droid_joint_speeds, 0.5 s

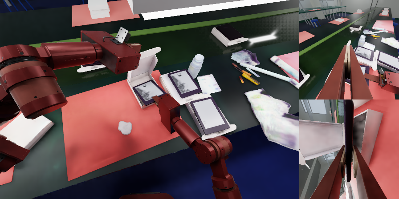R joints 145 -102 -102 -88 14 39 67, 683 -52 67, 83 43 -35, -32 -15 -94, 8. L joints -17 88 -30 -93 -30 64 -35, 749 21 284, 65 -61 -44, -68 -73 1, 0. Base. Head 0 60. Camera 402 -2 560, 50 -4 -87, -3 -100 3

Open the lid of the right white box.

[0.19, -0.01, -0.05, 0.22, -0.04, -0.06, 0.13, 1.00, 0.00, 0.00, 0.00, 0.00, 0.00, 0.00, 0.00, 1.00, 0.000, 0.000, 0.000, 0.00, 0.00]
